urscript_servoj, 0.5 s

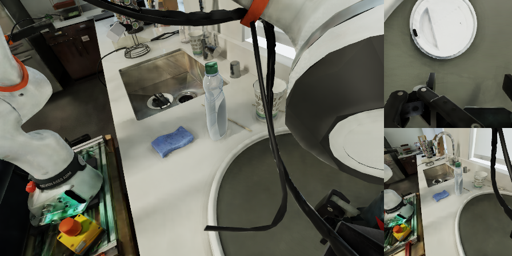R joints -35 31 -14 -92 8 122 -71, 466 -500 66, -3 0 -100, -32 95 1, 85. Camera 283 -482 415, 20 71 -67, 89 -41 -18
servoj([-0.6100, 0.5382, -0.2455, -1.6113, 0.1390, 2.1362, -1.2308])
rq_move(7)

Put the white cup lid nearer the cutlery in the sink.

servoj([-0.6498, 0.5981, -0.2367, -1.5339, 0.1649, 2.1337, -1.2812])
